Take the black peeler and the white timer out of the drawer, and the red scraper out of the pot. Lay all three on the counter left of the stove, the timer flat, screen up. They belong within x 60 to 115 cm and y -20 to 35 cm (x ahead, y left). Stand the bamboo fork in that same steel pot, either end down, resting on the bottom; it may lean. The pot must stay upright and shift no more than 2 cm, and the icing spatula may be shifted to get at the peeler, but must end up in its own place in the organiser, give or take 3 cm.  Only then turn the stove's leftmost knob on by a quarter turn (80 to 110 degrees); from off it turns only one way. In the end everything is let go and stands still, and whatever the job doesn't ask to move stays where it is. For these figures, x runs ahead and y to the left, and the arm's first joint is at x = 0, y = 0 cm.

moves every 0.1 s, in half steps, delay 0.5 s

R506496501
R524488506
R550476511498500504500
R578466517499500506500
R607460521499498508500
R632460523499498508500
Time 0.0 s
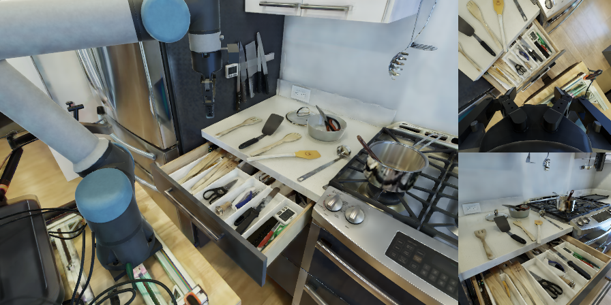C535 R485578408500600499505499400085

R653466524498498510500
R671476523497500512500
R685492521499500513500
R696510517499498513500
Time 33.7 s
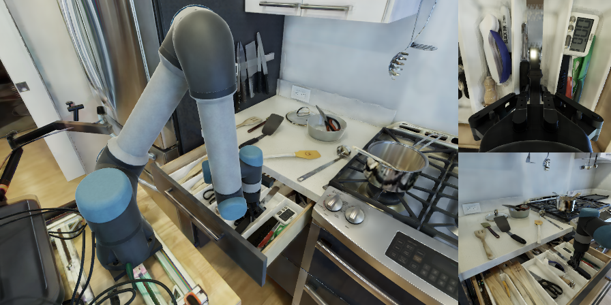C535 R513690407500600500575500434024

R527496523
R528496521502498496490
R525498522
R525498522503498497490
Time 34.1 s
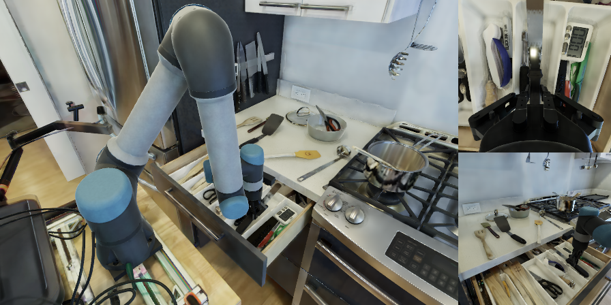C535 R515689410502600502576500435024

R518500519
R519500517
R520500520
R523500521503498499490
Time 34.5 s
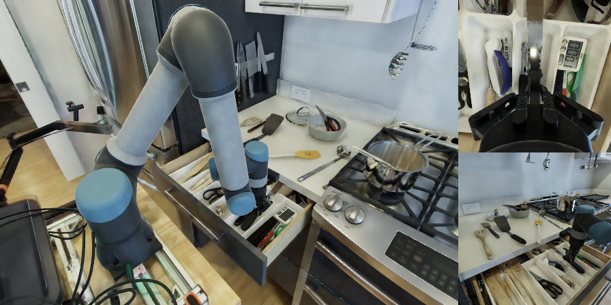C535 R520688413503600503576499435024

R523500523
R522500520
R523500521503498499490
R520500520
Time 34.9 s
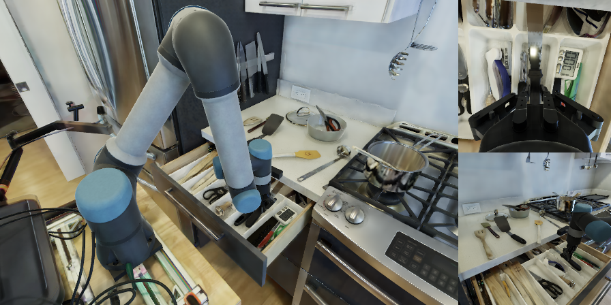C535 R525687417504600504577499436024

R518502519
R510502513
R504502506
hold
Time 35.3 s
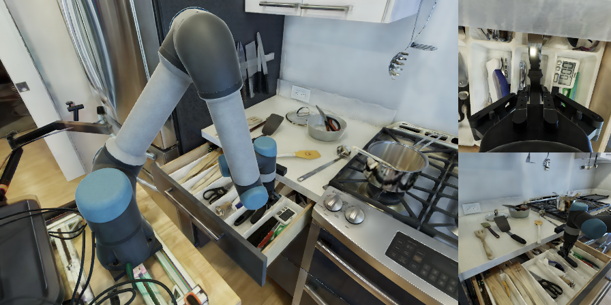C535 R529687421505600506577500436024

hold
hold
R497502501500500500514
R498500499500500500507
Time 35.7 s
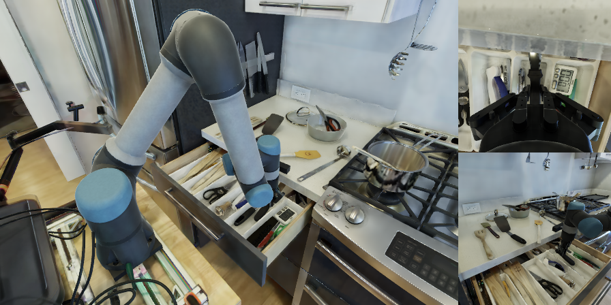C535 R532687423506600507578500437024

R500500500500500500507
hold
R496488498499500502500
R495476496496502505500
R495466496496502505500
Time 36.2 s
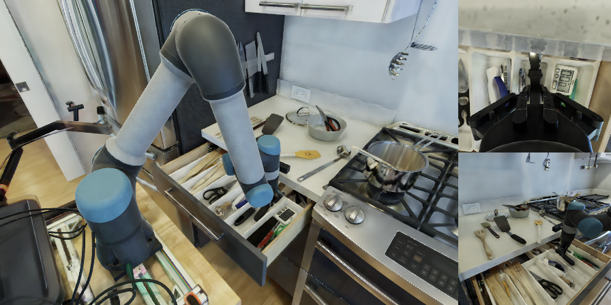C535 R532687423506600507578500437028

R497470497496502505500
R497480497
R495488496498502504500
R495492496501502503500
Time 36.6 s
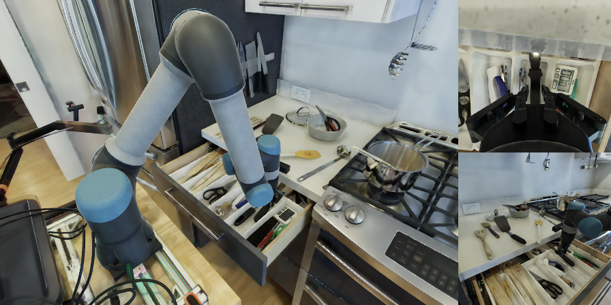C535 R532686423505600506578500437031

R495492496500504504500
R497492497
R497490497
R499490497501502503500
